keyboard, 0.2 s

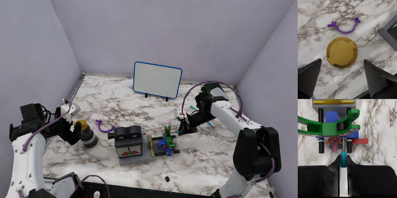R 175 692 357, -75 65 -12, -15 0 99, 10. L -306 637 338, 45 63 63, 81 1 -59, 86. Camera 810, 2 78 63, 100 -3 0

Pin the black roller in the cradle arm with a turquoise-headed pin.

R> a1 f1 s2 x10
